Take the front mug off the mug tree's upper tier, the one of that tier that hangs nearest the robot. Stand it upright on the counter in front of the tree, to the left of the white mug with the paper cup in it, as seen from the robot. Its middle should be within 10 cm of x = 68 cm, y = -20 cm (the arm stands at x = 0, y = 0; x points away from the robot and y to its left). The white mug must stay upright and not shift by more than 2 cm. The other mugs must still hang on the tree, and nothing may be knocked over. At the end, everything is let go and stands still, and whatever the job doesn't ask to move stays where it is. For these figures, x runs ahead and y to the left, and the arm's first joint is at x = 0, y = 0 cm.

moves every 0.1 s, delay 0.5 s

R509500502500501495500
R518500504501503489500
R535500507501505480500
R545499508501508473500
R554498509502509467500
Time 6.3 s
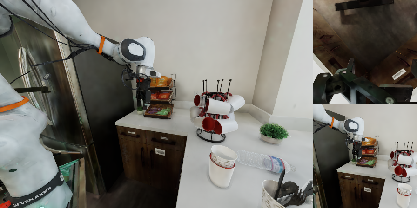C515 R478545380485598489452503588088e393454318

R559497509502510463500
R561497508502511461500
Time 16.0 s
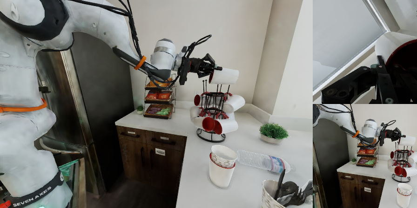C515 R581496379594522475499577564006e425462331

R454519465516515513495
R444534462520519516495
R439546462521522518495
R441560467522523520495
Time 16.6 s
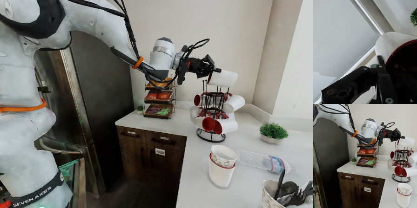C515 R575501374588537471498565576006e420460329

R459578481524524520495
R467581484524525520495
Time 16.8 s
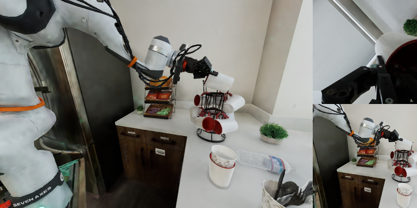C515 R567508370581549467500555583006e416458328

R473583488525525520495
R482586492524525520495
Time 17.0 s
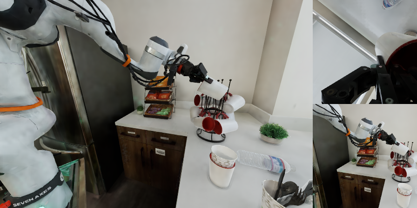C515 R561516367573559466503547588006e415458327

R488589496525525520495
R496587499525525519495
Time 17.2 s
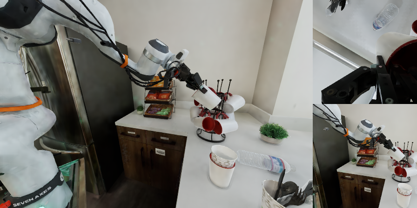C515 R554531365559574468508534594006e414458327

R503584502526525519495
R509575503524524518495
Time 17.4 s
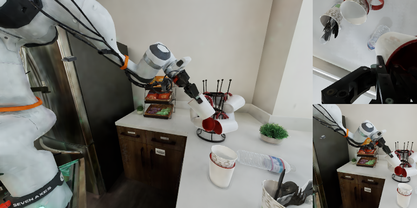C515 R550540364550582471514525596006e416458327

R514566504523521517495
R516555505518517514495
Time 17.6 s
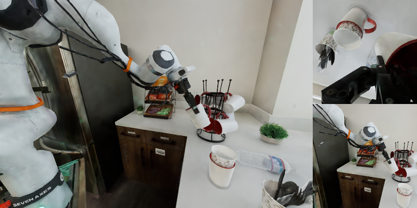C515 R547552363537590477523516596006e420460327

R516547507515513512495
R514536509510508507495
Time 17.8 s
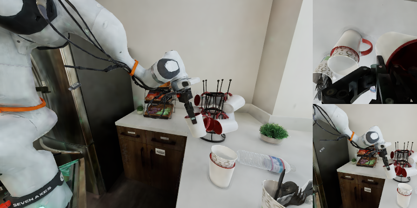C515 R545565362525596485534506594006e426462327

R512528510506504504495
R509520509504502502495
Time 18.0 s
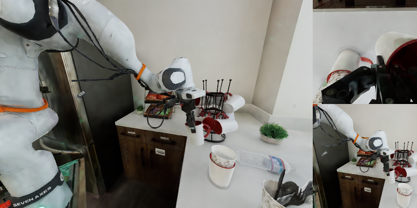C515 R546578362512599496546497588006e434466327

R506515508503501502495
R505511507
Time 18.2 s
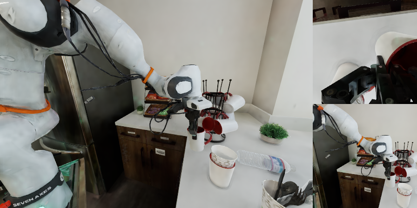C515 R547584361508600501551495586006e438469327

R504509505
R504506505
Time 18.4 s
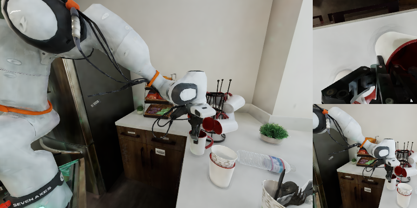C515 R549589362506600504554493584006e442472327

R503505504
R502504504
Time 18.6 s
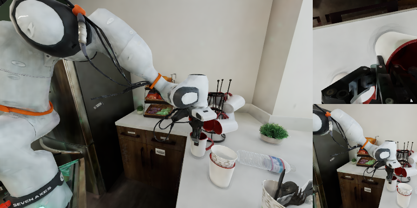C515 R550591363506600505554493584006e443473327

R502503504
R502503504
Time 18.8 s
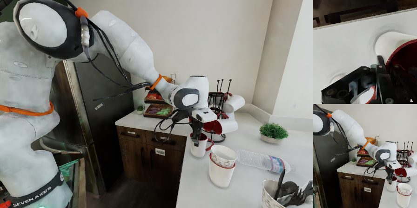C515 R550592363505600505554493584006e444474327

R502503504
R501503503
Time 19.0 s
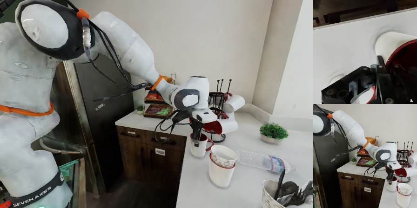C515 R550592363505600505554493584006e445474327

R501503501
hold
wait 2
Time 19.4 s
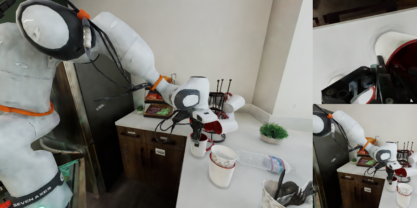C515 R550592364505600506554492584006e445475327

R498500500
R497500500
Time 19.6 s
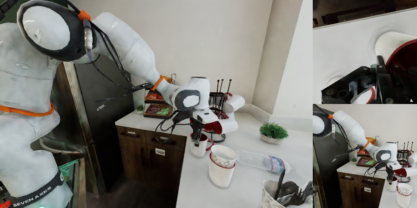C515 R551593364505600507555492583006e446475326

R498500500
R498500500
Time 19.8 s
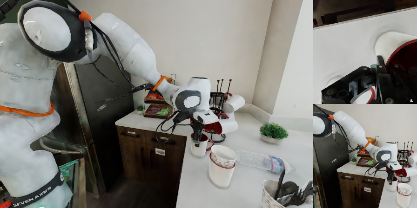C515 R551593364505600507555491583006e446475326

R498500500
R498500499
R498500499
R498500499
R498500499
R498500499
R498500500
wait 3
R498500500499500500529
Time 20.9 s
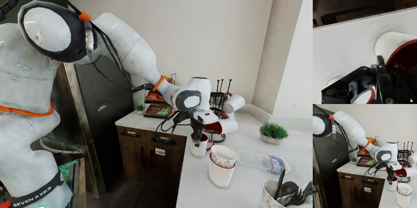C515 R551593364504600507555492583006e446475326

R498499500499500500529
R499499500499500500527
R500499499500500500517
R500491497500501499508
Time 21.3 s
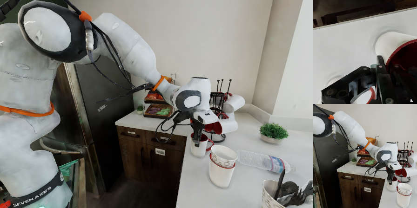C515 R551593364504600507555492583007e446475326

R500484496
R498467495
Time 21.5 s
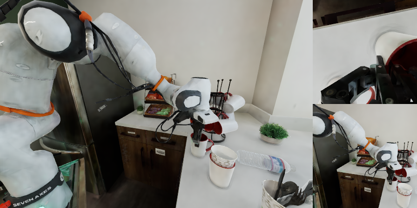C515 R551593364504600507555492583017e446475326

R495453494
R489443492
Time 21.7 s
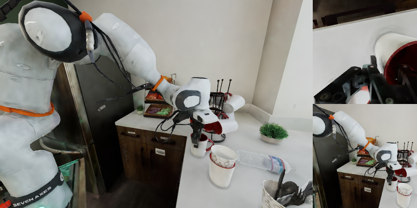C515 R550593365504600507554492584035e446475326

R483438490
R481449489
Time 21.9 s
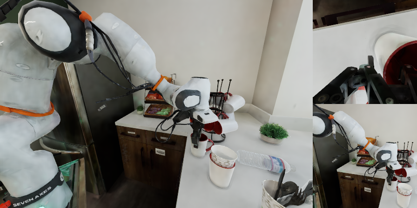C515 R551592364504600507554492584035e445475326

R480463489
R484483490
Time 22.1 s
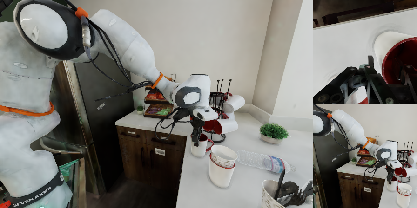C515 R550584364505600507555492583035e442472326

R489497492
R493504494
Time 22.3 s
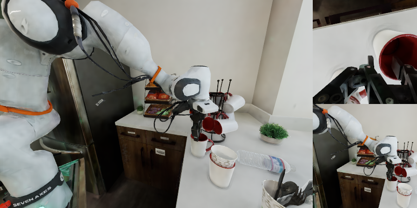C515 R549574363505600507555492583035e437469325

R496506495
R497505495
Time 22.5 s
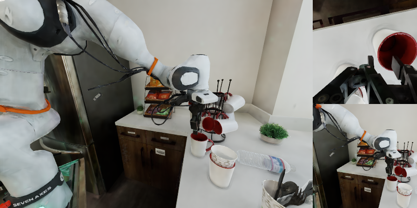C515 R546567362505600507555492583035e433466325

R498504496
R499503496
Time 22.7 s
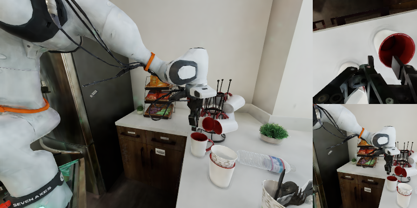C515 R545566362505600507555492583035e432465325

R500501498
hold
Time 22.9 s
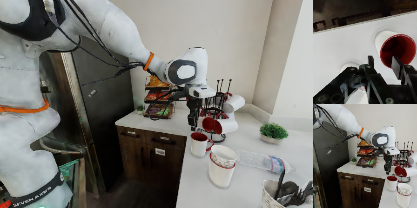C515 R545567362504600506555492583035e432465325

hold
R502500502
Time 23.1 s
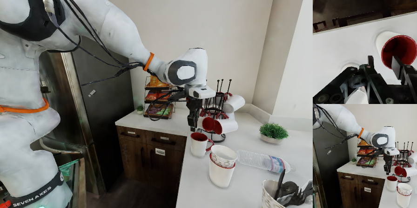C515 R544567361504600506555493583035e432465324

R501501502
R501501502
